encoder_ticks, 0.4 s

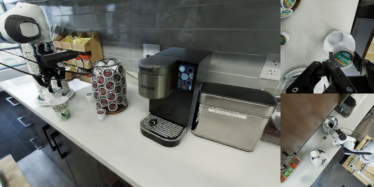R joints 36 -23 -15 -141 -4 120 -77, 397 151 179, -2 4 -100, -98 -18 1, 44. Camera 171 -542 462, 70 54 -47, 60 -80 -3
2454,1786,1877,443,2001,3412,1170,44

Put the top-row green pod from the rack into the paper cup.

2458,1780,1871,435,2008,3417,1163,30
